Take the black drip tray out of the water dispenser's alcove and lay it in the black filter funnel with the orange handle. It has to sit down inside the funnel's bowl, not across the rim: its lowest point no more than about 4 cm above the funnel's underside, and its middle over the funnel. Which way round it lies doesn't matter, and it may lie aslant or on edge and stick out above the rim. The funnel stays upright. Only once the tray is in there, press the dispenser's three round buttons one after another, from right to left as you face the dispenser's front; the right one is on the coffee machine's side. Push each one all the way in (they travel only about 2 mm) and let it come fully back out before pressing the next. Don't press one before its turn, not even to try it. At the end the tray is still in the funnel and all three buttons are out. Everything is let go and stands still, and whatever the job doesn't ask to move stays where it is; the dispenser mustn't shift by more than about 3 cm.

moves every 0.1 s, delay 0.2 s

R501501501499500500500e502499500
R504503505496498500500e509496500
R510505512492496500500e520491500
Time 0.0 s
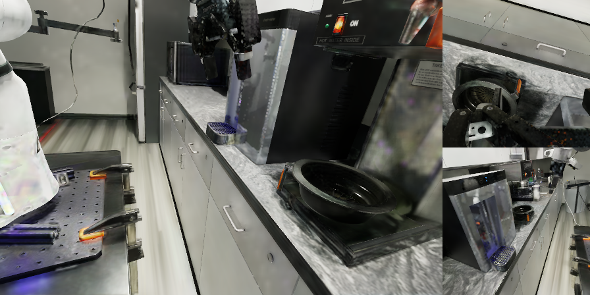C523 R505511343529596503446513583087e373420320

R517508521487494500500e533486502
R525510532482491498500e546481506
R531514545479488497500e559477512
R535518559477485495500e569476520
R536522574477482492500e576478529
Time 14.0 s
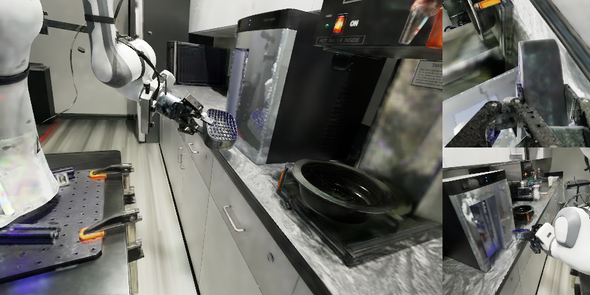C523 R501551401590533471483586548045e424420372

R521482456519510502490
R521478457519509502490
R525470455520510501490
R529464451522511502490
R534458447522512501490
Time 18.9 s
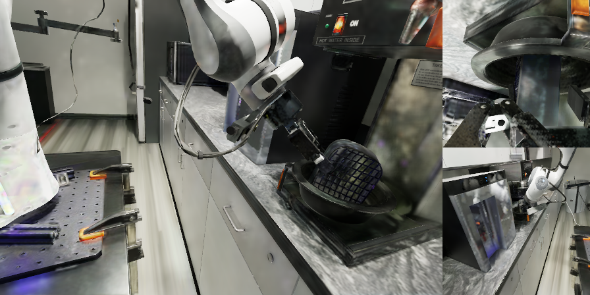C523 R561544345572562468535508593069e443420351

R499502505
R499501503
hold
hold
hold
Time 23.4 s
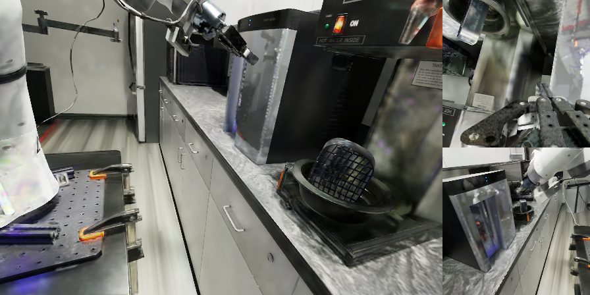C523 R519499395584552483508519598000e402412321

R482455561510502491500
R483456563510503491500
R486457566510503492500
R488460569509503493500
R491462572508502495500
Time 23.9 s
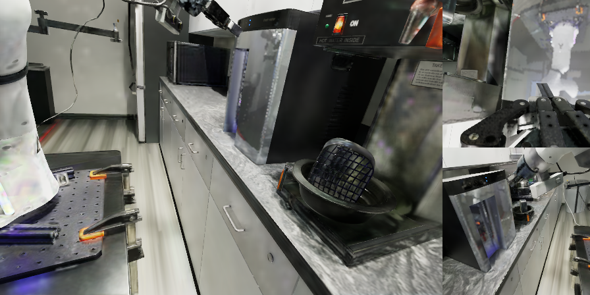C523 R510482415589545488509508599000e401412323

R492463573507502496500
R497475556505502497500
R501488537503502498500
R504498521
R504502513
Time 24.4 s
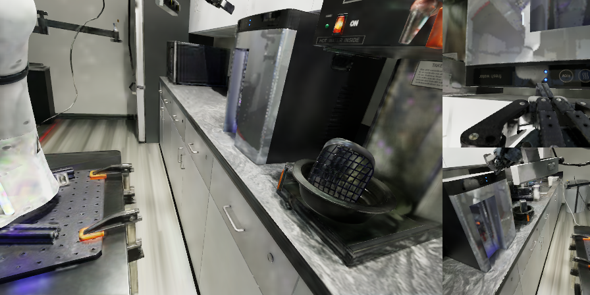C523 R505469434591541491510502600000e404411331

R503501510
R502501509
R501501508
R501501506
R501501503
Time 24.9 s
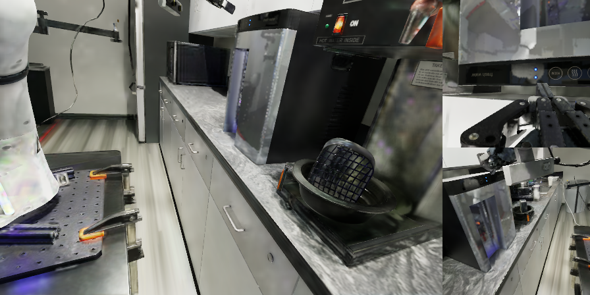C523 R506469437591541490511500599000e405411334

hold
hold
R500499498
hold
hold
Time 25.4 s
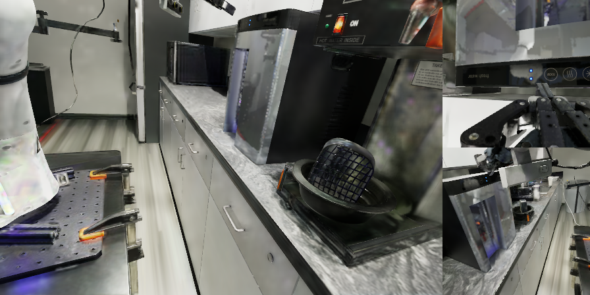C523 R506469438591541489512500599000e406411336

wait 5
R503509500
R506520501
R513527504
R520531508
R525523511
R527515513
R524507513
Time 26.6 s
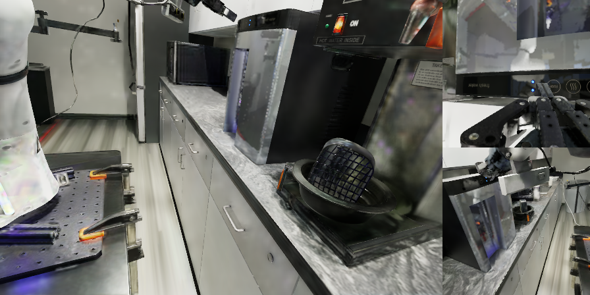C523 R509476437590541488513501599000e407411339

R520502514
R516501514
R514502514
R514503513
R515504513
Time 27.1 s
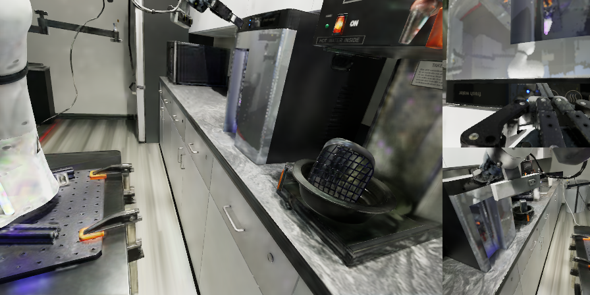C523 R514477439590541488513500599000e410411343

R514504512
R512503511
R497502503
R484502497
R480502510
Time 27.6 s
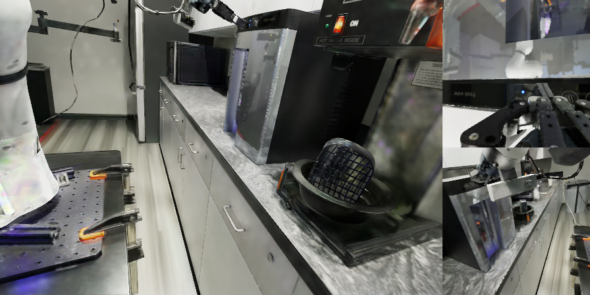C523 R515477440590541488513500599000e411411344

R478502522
R490501521
R504502516
R513503511
R515504509
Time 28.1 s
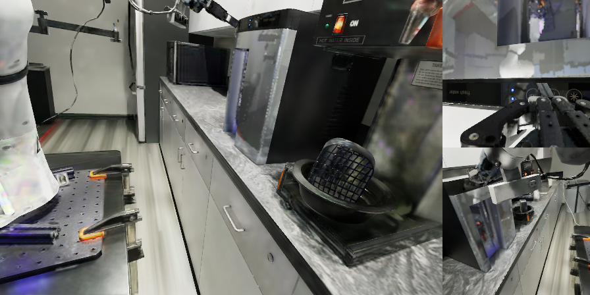C523 R510476445591541491510500599000e410411345

R515505509
R514504509
R513504510
R513504510
R511503509
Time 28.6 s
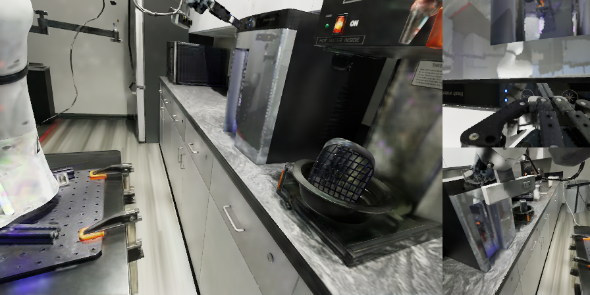C523 R513477446591541489512500599000e412411347

R511503509
R497502502
R484502495
R481502508
R479502521
R491502521
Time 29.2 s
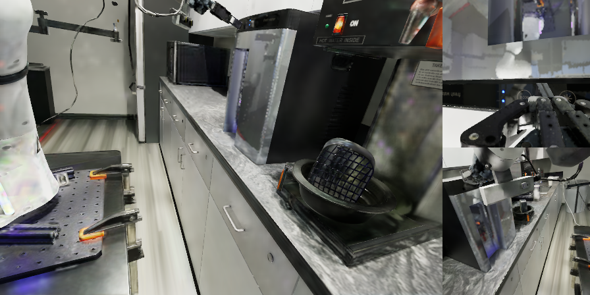C523 R512477447591541490511500599000e412411348

R505502517
R513503512
R515504509
R515504509
R514504509
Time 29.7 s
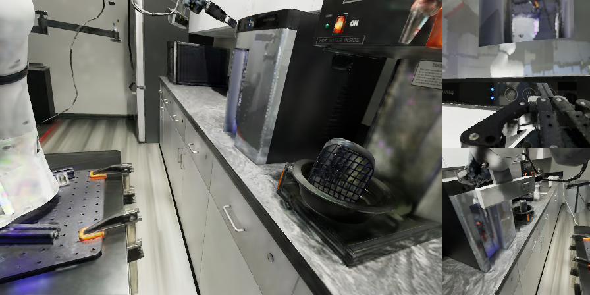C523 R510476452591541490511500599000e412412350

R513504510
R513504510
R511504509
R510503509
R497503502
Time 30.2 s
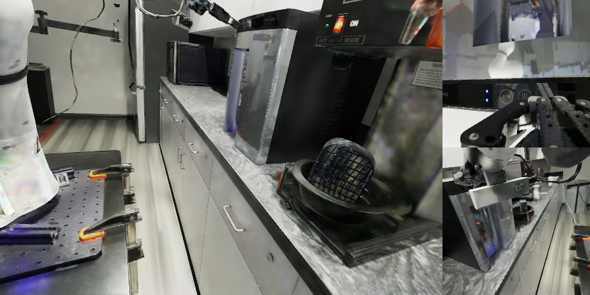C523 R512477453591541489512499599000e413412352

R484502495
R474498492
R465494488
R470494488
R464483483500500500540
R458474479500500500540
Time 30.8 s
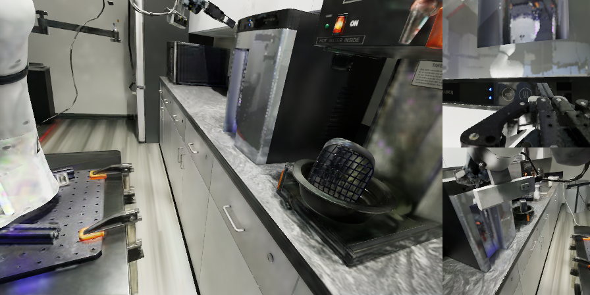C523 R505475452591541490511500599000e411412349

R466478481499500500540
R476485485498499500540
R488496489498499500540
R496503492498499500540
R498506495498499501540
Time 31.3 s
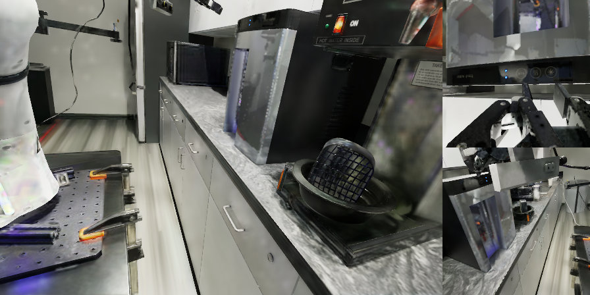C523 R495467448591541490512498599040e407411342

R499505496498499501538
R499503497498499500529
R499500498499500500519
R499499499500500500510
hold
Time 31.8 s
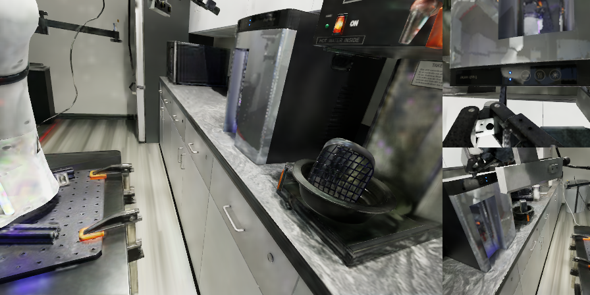C523 R495469447591541490512500599086e406411341

hold
hold
hold
hold
hold
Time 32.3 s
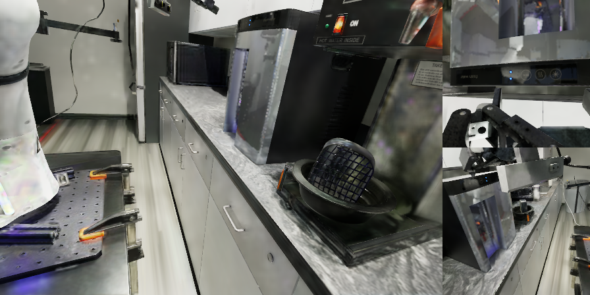C523 R495469447591541490511500599087e406411341

hold
hold
hold
hold
hold
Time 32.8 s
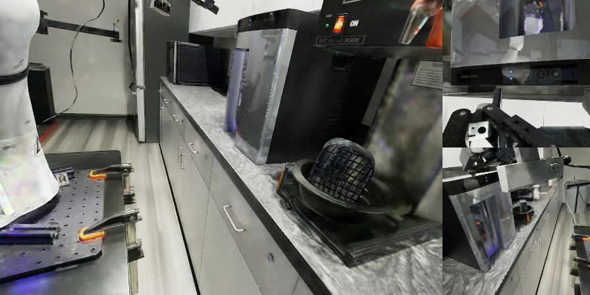C523 R495469446591541490512500599087e406411341

hold
hold
hold
hold
hold
